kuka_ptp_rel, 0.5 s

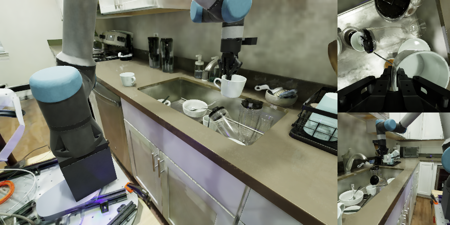R joints -207 -72 101 -120 -95 -5, 565 -159 143, -4 -9 -100, -37 -92 9, 8. Camera -31 -505 348, 55 68 -48, 77 -64 -1

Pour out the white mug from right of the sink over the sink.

PTP_REL {A1 -3.14, A2 0.88, A3 -0.29, A4 -0.91, A5 -0.15, A6 0.46}
GRIP(0.0)
